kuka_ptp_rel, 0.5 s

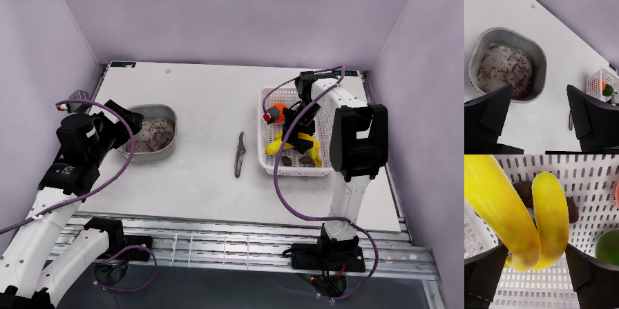R joints 9 116 91 -65 -12 -76, 369 -247 56, -4 20 -98, 100 -8 -5, 84. L joints -6 40 36 -14 -7 -38, 288 271 226, 95 1 -30, 19 -81 55, 84. Camera -164 -49 821, 52 3 -85, 5 -100 -1

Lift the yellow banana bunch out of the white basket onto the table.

R: PTP_REL {A1 0.15, A2 0.12, A3 -0.72, A4 0.94, A5 0.05, A6 -0.11}
